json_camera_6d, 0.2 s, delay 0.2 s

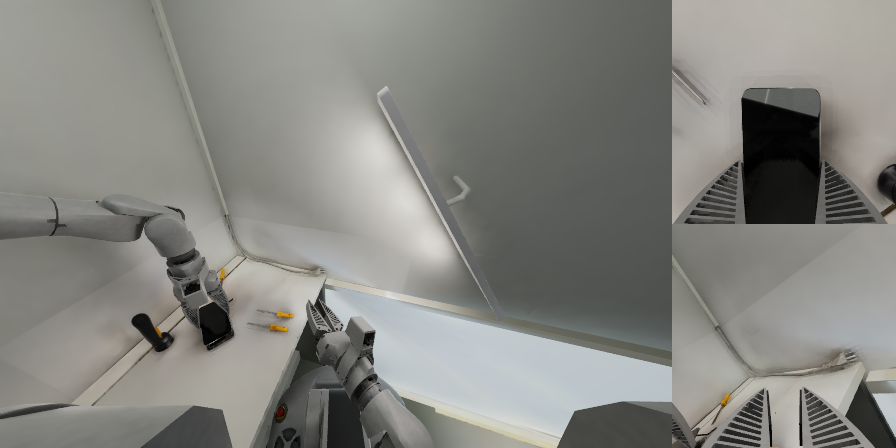R -63 243 561, -51 -35 79, 77 22 60, 28. L -388 292 593, -1 87 50, -79 30 -53, 71. Base. Camera 597, 0 -86 -51
{"right": {"position": [-0.063, 0.243, 0.561], "rotation": [0.384, -0.910, -0.155, 0.770, 0.223, 0.598], "gripper": 0.028}, "left": {"position": [-0.388, 0.292, 0.593], "rotation": [0.610, 0.401, -0.683, -0.792, 0.297, -0.534], "gripper": 0.071}, "base": [0.000, 0.000, 0.000]}

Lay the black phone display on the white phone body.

{"right": {"position": [-0.063, 0.243, 0.561], "rotation": [0.384, -0.911, -0.154, 0.770, 0.223, 0.598], "gripper": 0.030}, "left": {"position": [-0.386, 0.302, 0.597], "rotation": [0.609, 0.398, -0.686, -0.793, 0.298, -0.531], "gripper": 0.067}, "base": [0.000, 0.000, 0.000]}
